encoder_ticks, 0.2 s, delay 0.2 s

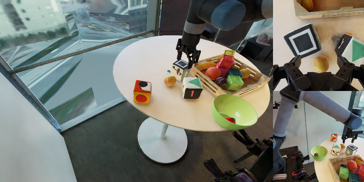R joints -196 -62 90 -117 -90 88, 657 -53 125, 0 0 -100, -97 24 0, 80. Camera 320 451 501, 58 -38 -72, -55 -84 0
-185,1339,3068,712,1021,3046,80

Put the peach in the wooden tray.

-124,1358,3059,703,1021,3118,80
